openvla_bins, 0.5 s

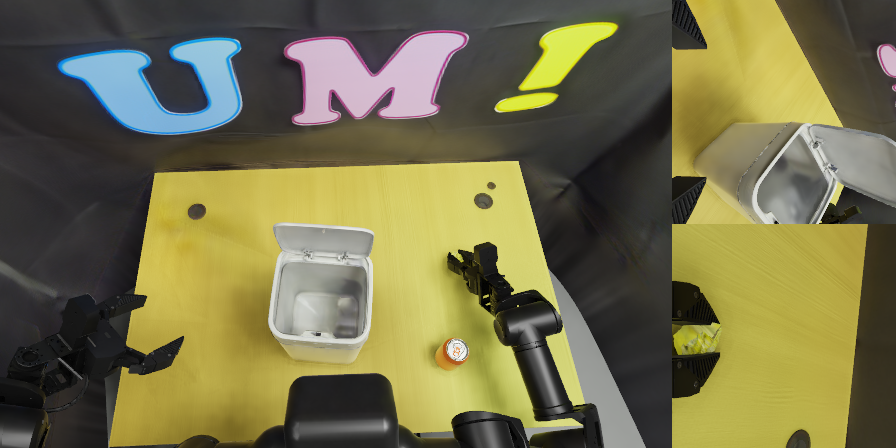R 351 95 1313, -23 -33 92, 95 -26 14, 25. L -318 179 862, 50 -18 85, 73 61 -31, 108. Camera 1230, 0 -46 -89

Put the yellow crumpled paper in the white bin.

127 122 115 127 127 124 0 128 128 128 128 128 128 255
